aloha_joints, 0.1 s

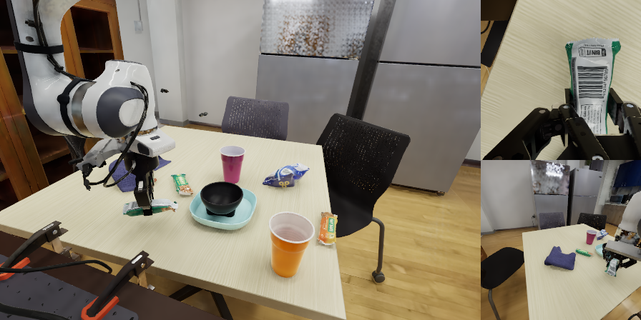R joints 5 29 -2 -150 -4 179 64, 399 26 61, 0 -1 -100, 85 52 -1, 38. Camera 1 -341 440, 86 27 -43, 32 -95 4
[0.090, 0.503, -0.038, -2.624, -0.068, 3.126, 1.115, 0.44]

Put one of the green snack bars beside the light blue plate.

[-0.064, 0.459, -0.022, -2.668, -0.115, 3.132, 0.988, 0.00]
